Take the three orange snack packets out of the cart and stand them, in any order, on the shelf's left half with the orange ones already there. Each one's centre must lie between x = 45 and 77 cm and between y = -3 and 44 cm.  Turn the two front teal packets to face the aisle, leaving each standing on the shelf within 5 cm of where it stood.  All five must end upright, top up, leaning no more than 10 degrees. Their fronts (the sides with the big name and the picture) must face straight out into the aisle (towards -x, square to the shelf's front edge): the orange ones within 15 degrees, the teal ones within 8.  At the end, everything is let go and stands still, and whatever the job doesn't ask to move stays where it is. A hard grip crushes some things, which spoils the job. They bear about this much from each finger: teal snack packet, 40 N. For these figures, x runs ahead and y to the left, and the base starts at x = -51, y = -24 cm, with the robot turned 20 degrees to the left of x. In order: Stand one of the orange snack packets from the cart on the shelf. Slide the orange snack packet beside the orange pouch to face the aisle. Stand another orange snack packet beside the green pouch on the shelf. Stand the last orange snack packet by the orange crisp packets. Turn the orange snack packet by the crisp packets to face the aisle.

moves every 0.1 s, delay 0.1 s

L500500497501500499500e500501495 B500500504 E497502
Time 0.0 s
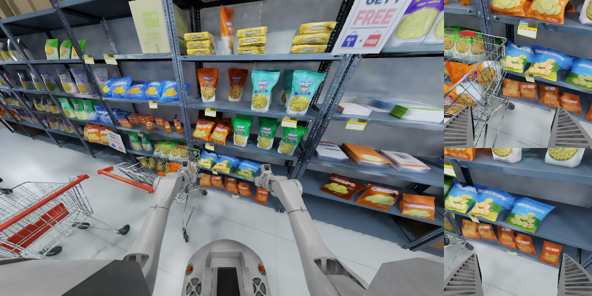C533 R563665405499567575600501500119e554601260 L451659409502564577600499498119e438601261 E500533

L499497490503499498500e500504482
L497493480506498496500e499506464
L495489468509497495500e499507447
L489483458511495494500e499504433
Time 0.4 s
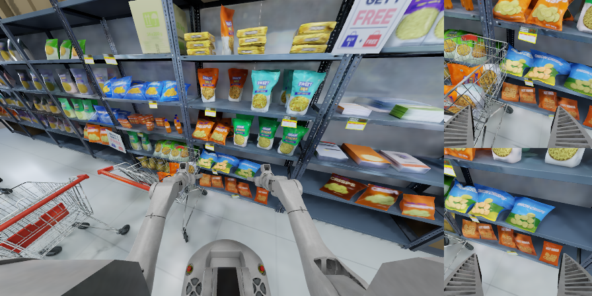C533 R563665405499567575600501500119e554601260 L451656404503559581600496499119e438602252 E500533

L485476450512494494500e499498425
L481468446512494495500e499491422
L478461444512494496500e499484424
L478457447511494496500e500479430
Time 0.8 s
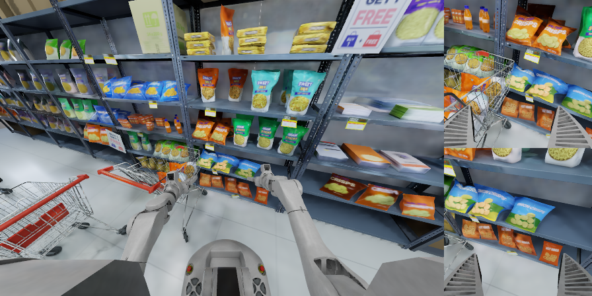C533 R563665405499567575600501500119e554601260 L444643386500543590599488505119e437601225 E500533

L481459454509495497500e500477441
L485466464507496498500e500480455
L490479477504498499500e500486472
L495492489e500493487
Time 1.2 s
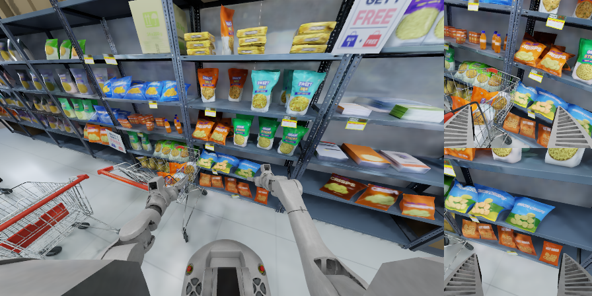C533 R563665405499567575600501500119e554601260 L437628371496532595598484510119e437594205 E500533

L500497497
L501498500
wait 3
R505478492504500500490
R510456485508499500490
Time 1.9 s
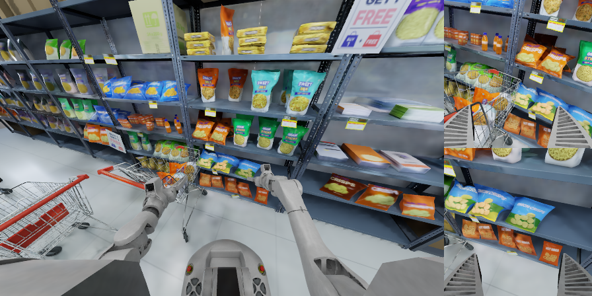C533 R563663405499566575600501500116e554602258 L437626369496532595598484510119e437592202 E500533

R513448479510499500485
R512450477509499500490
R511450477509499501484
R512449478509499501490
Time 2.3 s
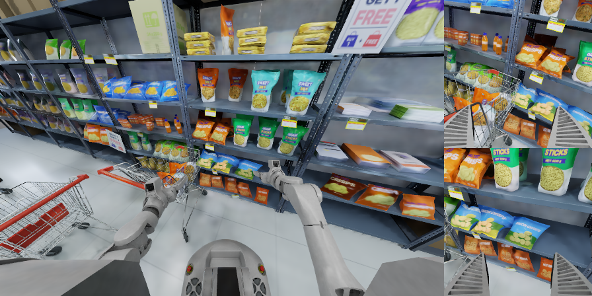C533 R568641399498555584600501502095e557604247 L437626369496531595598483510119e437592202 E500533

R511448478509499500485
R510448478509499500490
R510448478510499500484
R511448478510498500490
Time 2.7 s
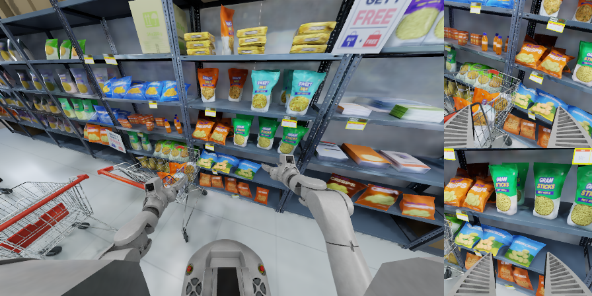C533 R573620391497543590600501503073e560604236 L437626369496531595598483510119e437592202 E500533

R510446479510498500485
R510445480510499500490
R509445480510499501484
R509445480510499501490
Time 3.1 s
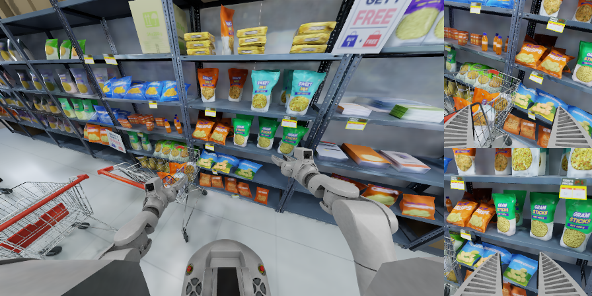C533 R578598383496530595600501504051e562603228 L437626369496531595598483510119e437592202 E500533

R509445480510499500484
R509444480510498500490
R510444480511498501484
R510444481511499501490
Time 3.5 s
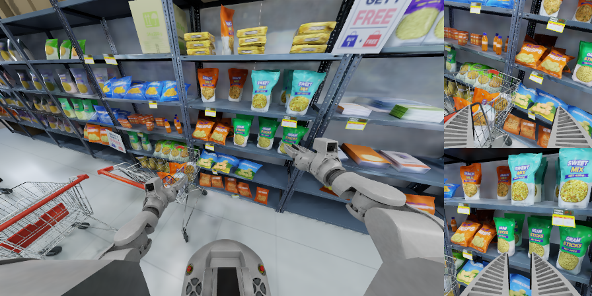C533 R582576375494516598600501506029e562602225 L437626369496531595598483510119e437592202 E500533

R509444481510499500484
R509443480510499500490
R509444481510499501485
R509444481511499501490
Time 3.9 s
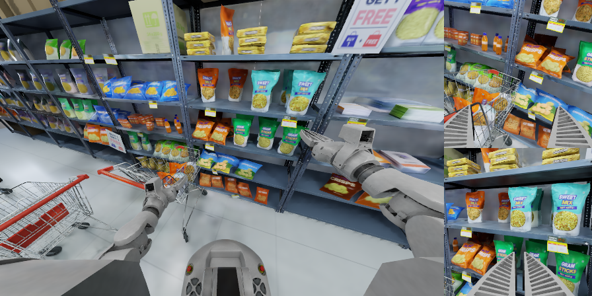C533 R587554368493502600600500507005e562602227 L437626369496531595598483510119e437592202 E500533

R504465489507499500500e505502510
R499488497e505501502
R499498499
hold
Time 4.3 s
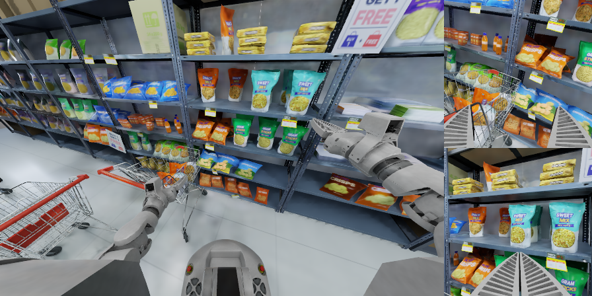C533 R589543364492495600600500508000e563603231 L437626369496531595598483510119e437592202 E500533

hold
B505501498
B509502496
B514503495
B518504495
B520504494
B521505494
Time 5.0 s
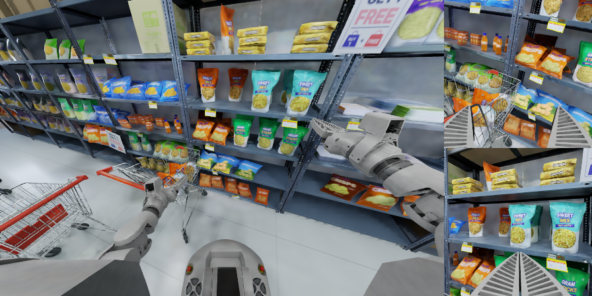C533 R591546366492495600600500508000e565606233 L438629371496531595598483510119e439596204 E500533

B522505494
B522505494
B522505494
B522505494
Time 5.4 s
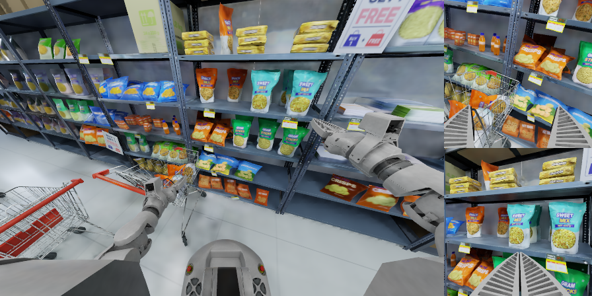C533 R586544365492495600600500508000e560605232 L434628371496531595598483509119e434594204 E500533

B522506494
B522506494
B521506494
B521506493
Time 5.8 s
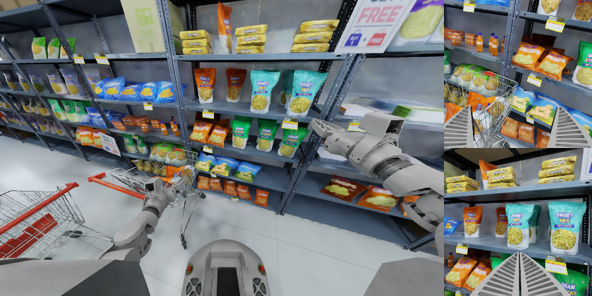C533 R587545366492495600600500508000e561605233 L435628371496531595598483510119e435594205 E500533

B521505493
B521505494
B522505494
B522505494
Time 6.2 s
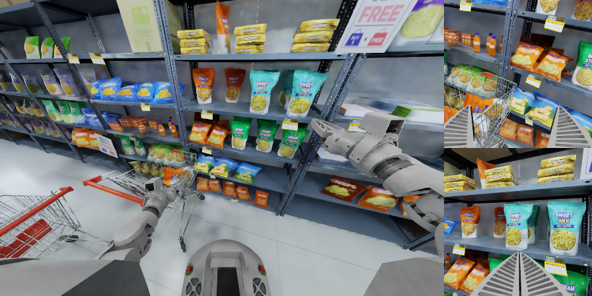C533 R588544365491495599600500509000e563605231 L436628369495531595598483510119e437594202 E500533

B522505494
B522506493
B522506493
B521506494
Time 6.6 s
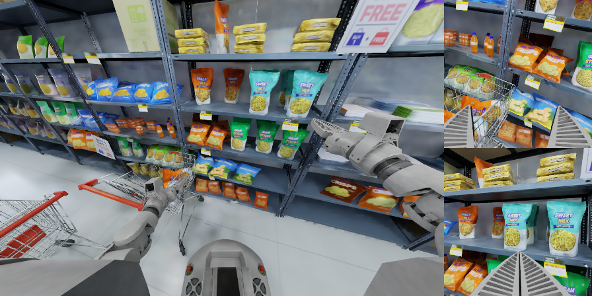C533 R587543363493495600600500507000e559604230 L435627370497531595598483508119e433593203 E500533

B521506494
B521505494
B521505494
B522505494
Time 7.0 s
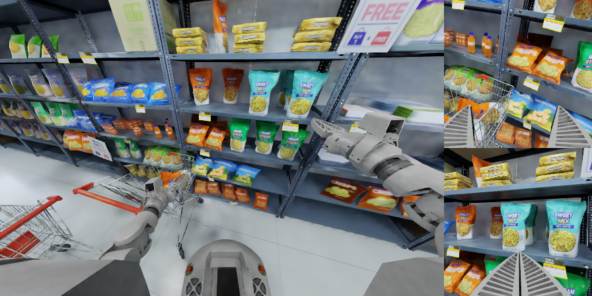C533 R587543366492495600600500508000e560604233 L434627372496531595598483510119e435593205 E500533

B522505493
B522505493
B522506494
B521506494
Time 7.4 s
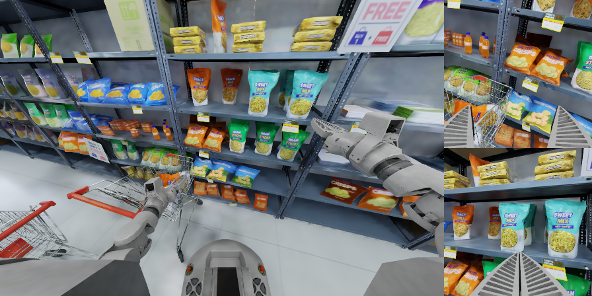C533 R585542367492495600600500508000e558603233 L432626372496531595598483509119e432592206 E500533

B521506494
B521506494
B521505493
B522505494
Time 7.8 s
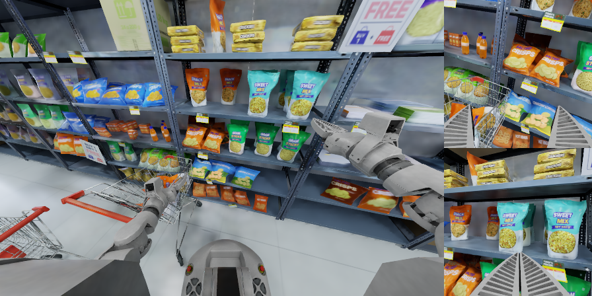C534 R587544365492495600600500508000e561605231 L435628370496531595598483510119e435594203 E500533

B522505494
B522505494
B522506494
B521506493
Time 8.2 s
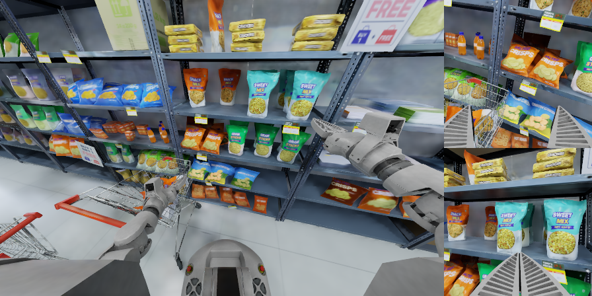C533 R588542367492495600600500508000e561603233 L436626372496531595598483509119e435592205 E500533

B521506493
B521506494
B521505494
B522505494
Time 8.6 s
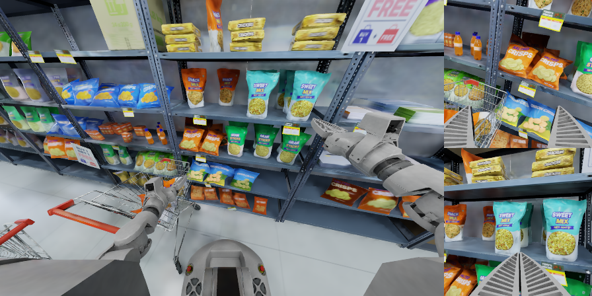C533 R589543366492495600600500508000e562603232 L437626371496531595598483510119e437593204 E500533

B522505494
B522505493
B522506493
B521506494
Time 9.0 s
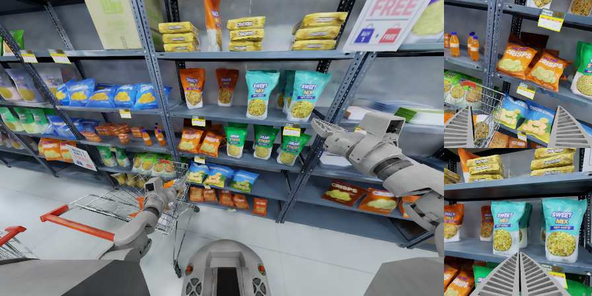C533 R589542364492495600600500508000e562603231 L436626370496531595598483509119e436592203 E500533

B521506494
B521506494
B521506494
B521505493
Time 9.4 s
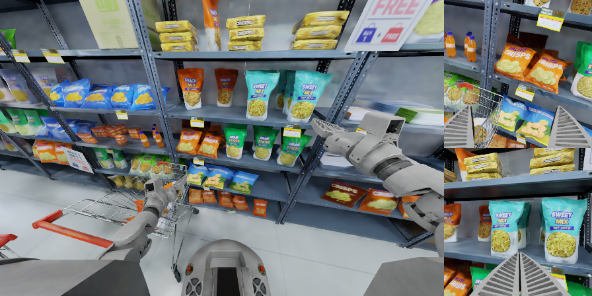C534 R588545364492495600600500508000e561605231 L435628370496531595598483509119e435595203 E500533

B521505494
B521505494
B522506494
B522506494
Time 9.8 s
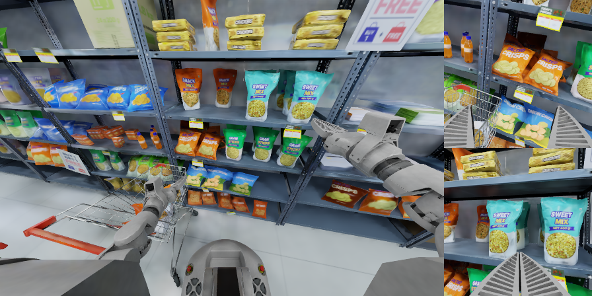C533 R586543365493495600600500507000e559604232 L434627371497531595598483509119e433593204 E500533

B522506493
B522506493
B521506493
B521505494
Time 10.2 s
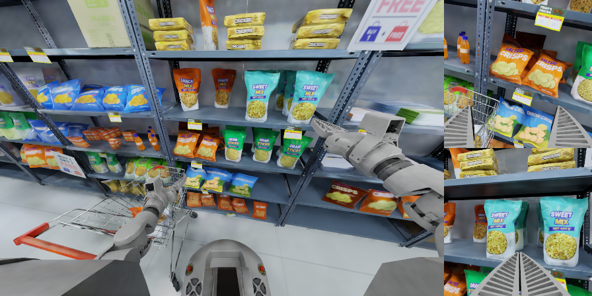C533 R587542365493495600600500507000e559603232 L434626371497531595598483509119e433592204 E500533

B521505494
B521505494
B521505494
B521506494
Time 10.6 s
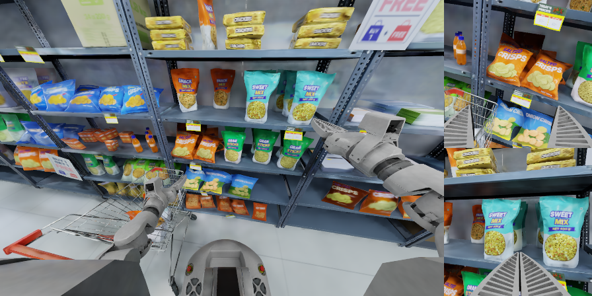C533 R588542368491495599600500509000e563602234 L436625371495531595598483511119e437592204 E500533

B522506493
B522506494
B522506494
B522505494
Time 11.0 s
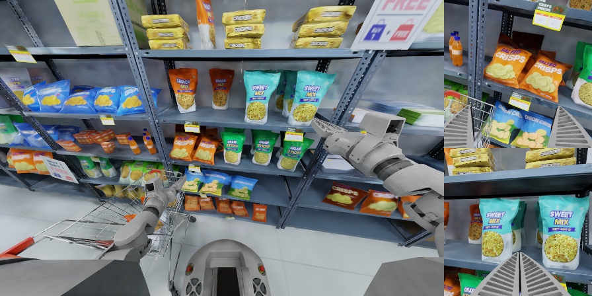C533 R587542366491495599600500509000e561603232 L434626370495531595598483510119e436592203 E500533

B521505494
B521505493
B521505493
B521505494
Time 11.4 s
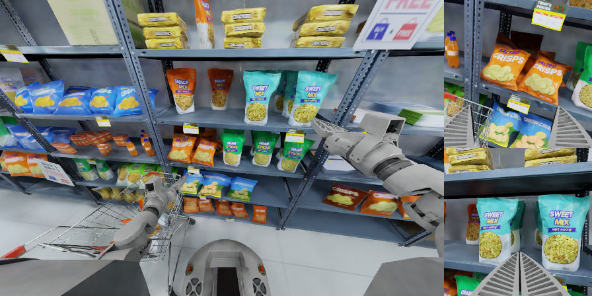C533 R589544366492495600600500508000e563605233 L437628372496531595598483509119e437594205 E500533

B521505494
B521505494
B521505494
B522505493
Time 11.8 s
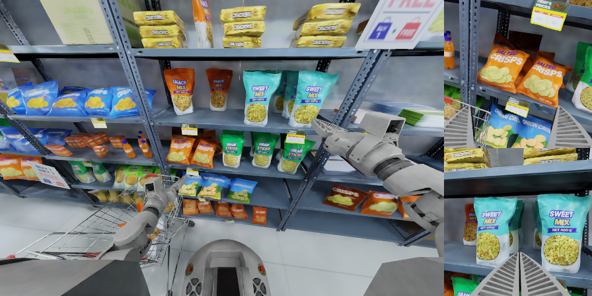C534 R590546364492495600600500508000e564607231 L438630369496531595598483509119e438596202 E500533

B522505493
B522505494
B522505494
B522504494
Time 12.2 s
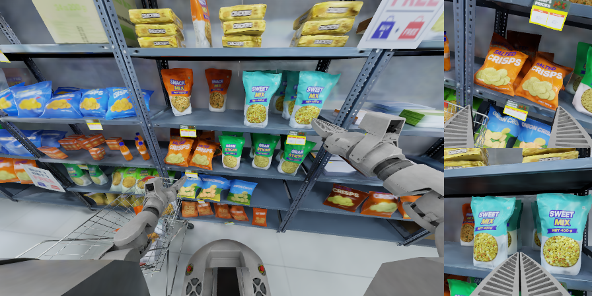C533 R589544365492495600600500508000e562604232 L436627370496531595598483509119e436594203 E500533

B521504494
B521504493
B521504494
B522504494
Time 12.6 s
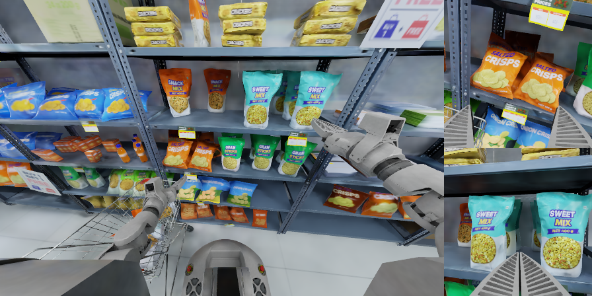C533 R587544367493495600600500507000e560605234 L435628373497531595598483509119e434594206 E500533

B522504494
B522503494
B522503493
B522503493
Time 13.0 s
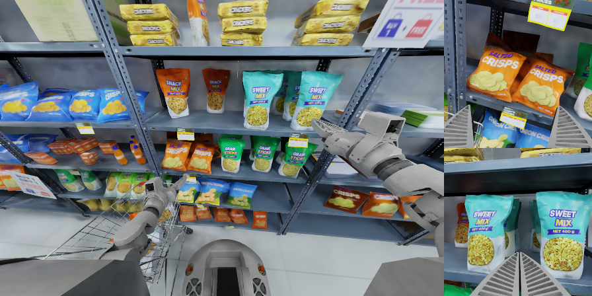C533 R588540366492495600600500508000e562600233 L436623371496531595598483510119e436590204 E500533

B522503493
B522503494
B522503494
B522503494
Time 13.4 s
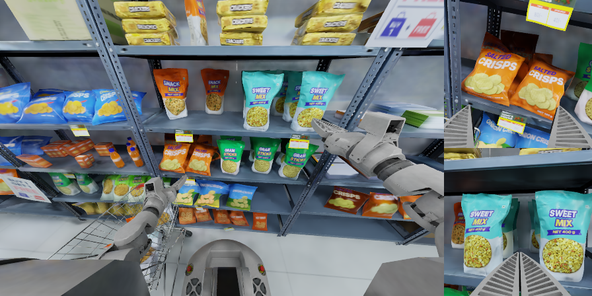C533 R587544366492495600600500508000e561604232 L434627370496531595598483510119e435593204 E500533

B522503494
B522503494
B522503494
B522503493
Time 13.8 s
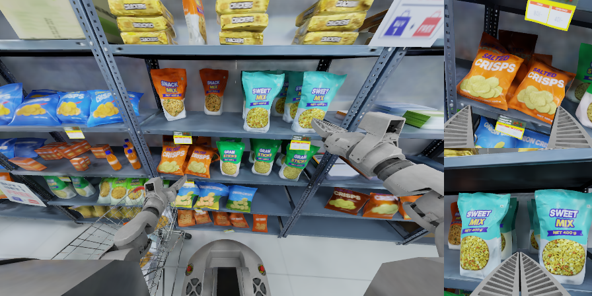C533 R585546367492495600600500508000e558607233 L433630372496531595598483509119e432596205 E500533

B522502493
B522502493
B522502494
B522503494
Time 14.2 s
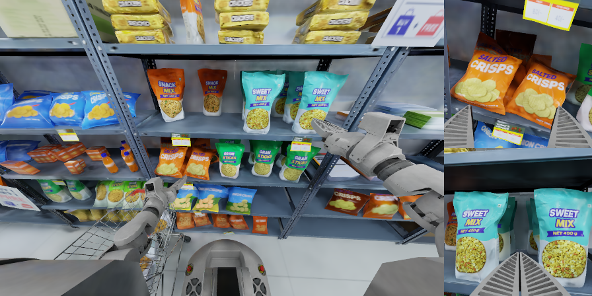C533 R587542364493495600600500507000e560603231 L435626371497531595598483509119e434592204 E500533

B522503494
B522503494
B522503494
B522503494
